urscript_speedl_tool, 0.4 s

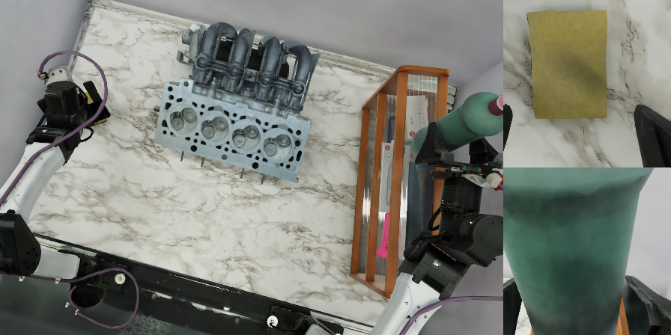R 361 644 153, 13 -8 99, 99 1 -13, 70. L -459 984 295, -27 73 63, 93 1 38, 87. Camera 1072, 0 99 14, 100 0 0

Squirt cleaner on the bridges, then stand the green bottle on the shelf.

speedl(in_tool([-0.035, -0.001, -0.004, -0.01, -0.01, -0.01]), a=5) # right
rq_move(139) # right
speedl(in_tool([0.000, 0.000, 0.000, 0.00, 0.00, 0.00]), a=5) # left
rq_move(0) # left
